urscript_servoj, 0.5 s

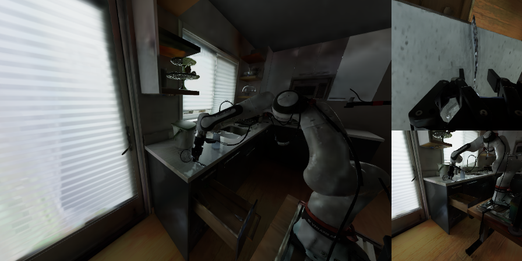R joints -30 35 48 -99 -8 122 -6, 620 189 32, -12 29 -95, -36 88 31, 45. Camera 63 627 469, 76 -58 -29, -60 -80 3
servoj([-0.5191, 0.6164, 0.8399, -1.7324, -0.1479, 2.1300, -0.0984])
rq_move(127)

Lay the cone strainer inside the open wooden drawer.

servoj([-0.4913, 0.6434, 0.8243, -1.6977, -0.1665, 2.1202, -0.0858])
rq_move(255)
